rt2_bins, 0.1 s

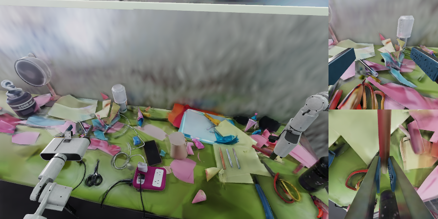R 462 -516 82, -1 0 -100, 74 -67 -1, 10. L 579 412 146, 99 0 -13, 0 -100 -1, 94. Base. Camera 56 -1 730, 75 0 -66, 0 -100 0

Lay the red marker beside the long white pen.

0 128 128 128 128 128 128 255 128 128 128 128 128 128 0 128 128 128
